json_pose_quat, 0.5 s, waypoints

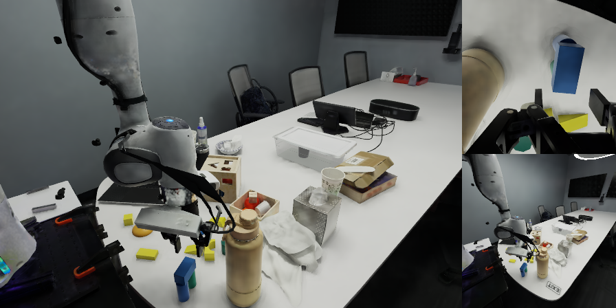R 354 -182 129, 2 -1 -100, -58 81 -2, 55. Camera 118 -644 648, 57 69 -44, 77 -64 -1
{"arm": {"position": [0.354, -0.182, 0.129], "rotation": [0.009, -0.305, 0.952, -0.006], "gripper": 0.055}}

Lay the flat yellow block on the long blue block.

{"arm": {"position": [0.363, -0.093, 0.154], "rotation": [-0.002, -0.586, 0.810, -0.001]}}
